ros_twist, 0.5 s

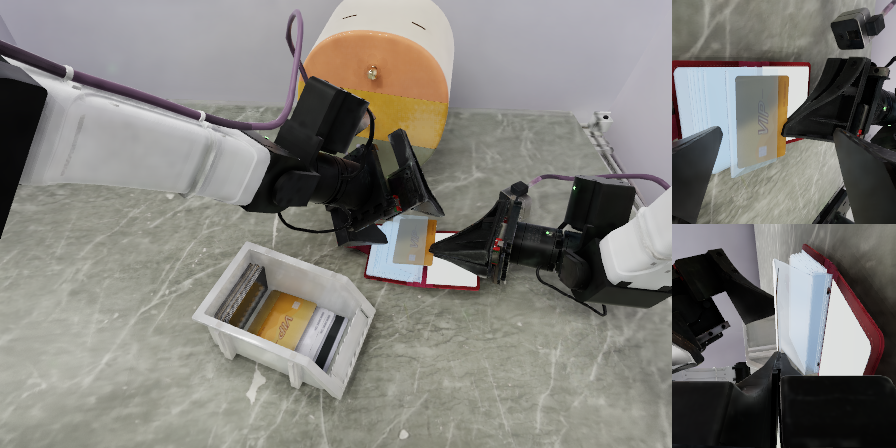R 351 -173 47, 42 88 -21, -5 -21 -98, 0. L 370 -122 77, 41 -71 -58, -12 -67 74, 91. Camera -14 -20 501, 66 -1 -75, 1 -100 3

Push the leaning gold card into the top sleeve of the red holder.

right_twist: {linear: {x: -0.001, y: 0.000, z: -0.001}, angular: {x: 0.00, y: 0.00, z: 0.00}}
right_gripper: {position: 0.000}
left_twist: {linear: {x: -0.004, y: -0.015, z: -0.001}, angular: {x: 0.00, y: -0.01, z: -0.03}}
left_gripper: {position: 0.092}
